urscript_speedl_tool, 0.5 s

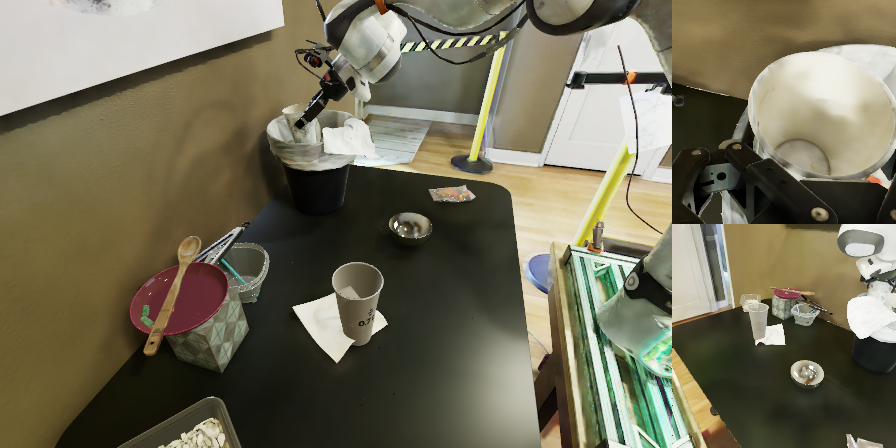R -109 337 936, -71 70 9, 12 0 99, 82. Camera 652, -2 60 80, 100 3 0

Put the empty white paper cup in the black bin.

speedl(in_tool([-0.016, -0.001, 0.013, -0.01, 0.00, -0.01]), a=5)
rq_move(18)
